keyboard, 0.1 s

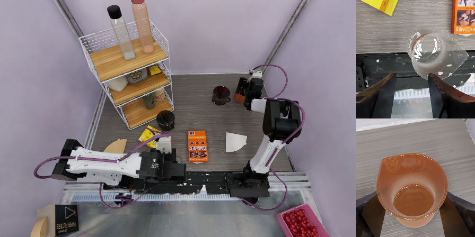R 393 752 643, 19 35 92, 98 -1 -20, 68. L -70 694 166, 6 83 55, 100 -5 -3, 44. Camera 855, -2 87 49, 100 3 0

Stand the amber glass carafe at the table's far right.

R> f3 x42
